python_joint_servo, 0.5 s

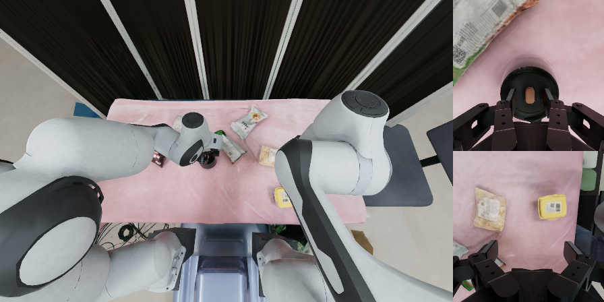R joints 1 -41 1 -154 1 112 45, 322 -240 301, -2 -1 -100, -100 -3 2, 85. L joints 19 10 -36 -147 14 154 19, 426 99 73, 0 -1 -100, -100 5 0, 35. Camera 142 -28 851, 37 3 -93, 6 -100 -1
right.servo_j([0.012, -0.716, 0.017, -2.689, 0.009, 1.948, 0.780])
right.gripper.move(0.085)
left.servo_j([0.339, 0.181, -0.637, -2.560, 0.237, 2.696, 0.329])
left.gripper.move(0.035)

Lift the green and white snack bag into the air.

right.servo_j([0.117, -0.571, -0.019, -2.660, 0.039, 2.054, 0.547])
left.servo_j([0.419, -0.067, -0.678, -2.618, -0.243, 2.577, 0.702])
left.gripper.move(0.085)
